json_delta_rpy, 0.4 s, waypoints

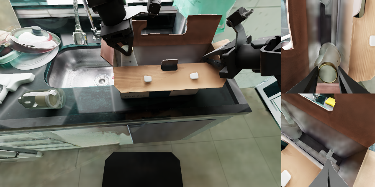R 494 -173 218, 59 48 -65, 65 -76 2, 0. L 510 63 240, 3 -24 -97, -100 -9 -1, 35. Base. Camera 217 25 491, 49 0 -87, 1 -100 1

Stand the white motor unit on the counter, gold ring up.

{"right": {"position": {"x": -0.7, "y": -2.0, "z": -4.7}, "rotation": {"roll": -0.4, "pitch": 1.1, "yaw": -0.3}}, "left": {"position": {"x": -6.6, "y": -4.8, "z": 60.5}, "rotation": {"roll": -0.3, "pitch": 0.6, "yaw": -1.1}, "grip": 0.00}, "base": {"forward": -0.1, "left": 0.0, "turn_left": 0.0}}
